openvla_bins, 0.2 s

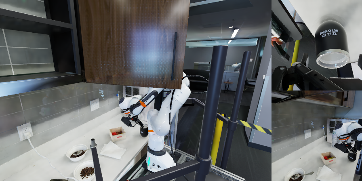R 43 332 1226, 47 73 49, -53 -22 82, 84. Camera 771, 0 -97 -25

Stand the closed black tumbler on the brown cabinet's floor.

132 126 136 128 133 128 255
